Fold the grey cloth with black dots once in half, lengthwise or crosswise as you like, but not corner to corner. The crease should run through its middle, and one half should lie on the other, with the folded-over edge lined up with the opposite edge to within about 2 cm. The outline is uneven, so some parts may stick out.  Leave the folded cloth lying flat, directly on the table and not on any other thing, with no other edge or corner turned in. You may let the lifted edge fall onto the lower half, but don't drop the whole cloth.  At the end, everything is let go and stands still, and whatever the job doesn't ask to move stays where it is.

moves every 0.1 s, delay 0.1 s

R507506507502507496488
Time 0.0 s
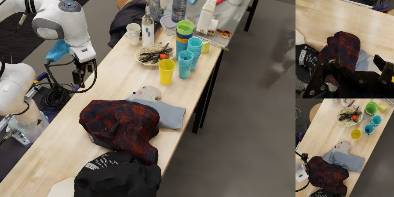C551 R438711442498600497523504597089e320649455

R514511514505514493488
R520518521507519490479
R521523524507522489488
R521525523507524488476
R520526521507524487486
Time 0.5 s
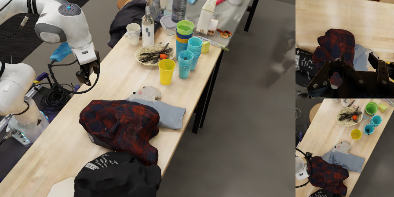C551 R444715448506600503539495592066e319649456

R518526518507525487476
R516526516507525486484
R515527514507526486479
R514527513507526486488
R513528511506526487489
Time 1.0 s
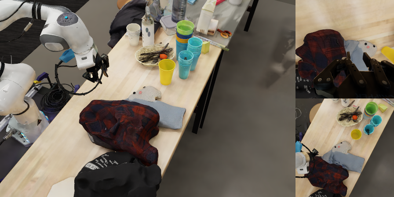C551 R453725458523597509562478576035e318651458

R513529509506526487500
R513530508506526487500
R512530507507526487500
R511531506507525487500
R511532506507525487500
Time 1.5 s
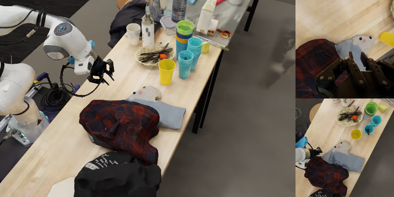C551 R459735464540591508577461551028e317652462

R511533507507525488500
R511535509508524488500
R510536510508524488500
R510537510509524489500e548482510
R506528507507517493500e538487510
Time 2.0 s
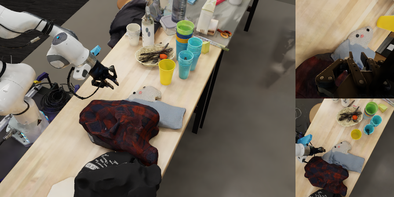C551 R463747467557582501580445523028e323650465

R507526504506516494500
R509522501506516493500
R510521502506516493500
R508517504505511496500
R508515504505510497500
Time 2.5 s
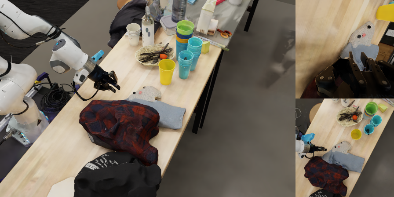C551 R464756469564577494577436505028e337646468

R509512503505509496500
R508510503505509496500e543493499
R506511503504509496500
R506511503504509497500
R507510503504508497500
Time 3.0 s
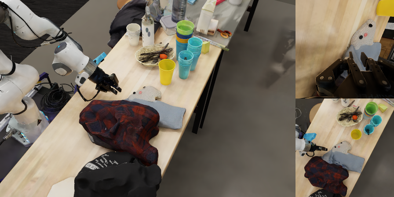C551 R465760469567574490574433496028e350643469

R507508503504508497500e528501505
R506505502504506497500
R505502501503504498500
R504499500502503499500e505500501
R503499501502502499500e501501502
